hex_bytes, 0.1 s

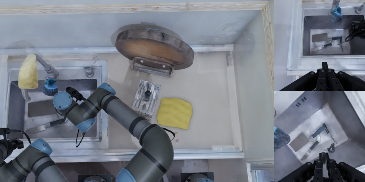R -350 1540 268, -13 99 2, 84 12 -54, 11. L -530 1367 115, -1 94 34, 100 0 2, 0. Camera 1594, 0 97 24, 100 0 0

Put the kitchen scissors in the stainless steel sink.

77A77C94888974288FFFF800800800800800800FFF
